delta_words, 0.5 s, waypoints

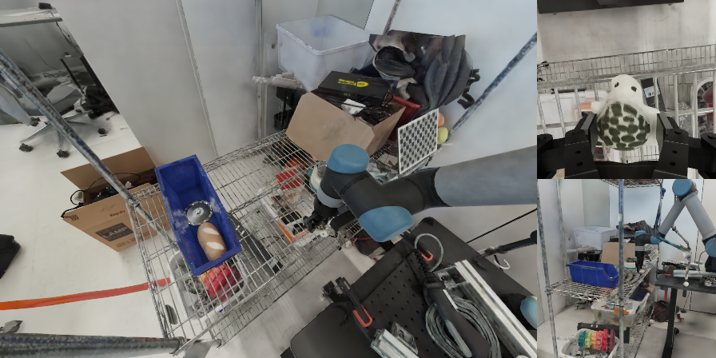R 171 558 285, 0 100 -1, -87 0 -49, 45. Camera 597, 2 76 65, 100 -2 0

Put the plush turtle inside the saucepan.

R left 1 up 98 away 2 tipaway 0 close 40
